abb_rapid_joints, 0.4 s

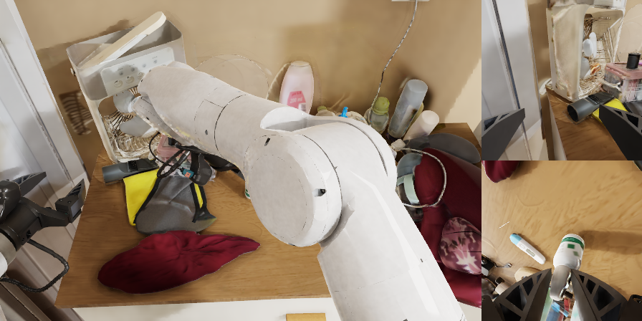R joints 27 -110 -63 -50 47 -1 87, 493 -52 73, 4 -52 -85, 73 59 -33, 21. L joints 94 -83 -124 -128 6 48 -54, 461 313 100, 93 -24 -28, -25 -97 -1, 90. Camera 31 -14 661, 65 -2 -76, -2 -100 1
T_ROB_R: MoveAbsJ [27.0,-110.2,-63.0,-50.3,47.1,-0.6,86.9], vmax, fine, tool0;
T_ROB_R: g_MoveTo 21.2;
T_ROB_L: MoveAbsJ [93.7,-83.5,-124.0,-127.9,6.4,48.0,-53.9], vmax, fine, tool0;
T_ROB_L: g_MoveTo 89.8;

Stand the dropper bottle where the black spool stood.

T_ROB_R: MoveAbsJ [25.6,-110.8,-63.6,-49.5,46.8,-0.4,86.8], vmax, fine, tool0;
T_ROB_R: g_MoveTo 39.5;
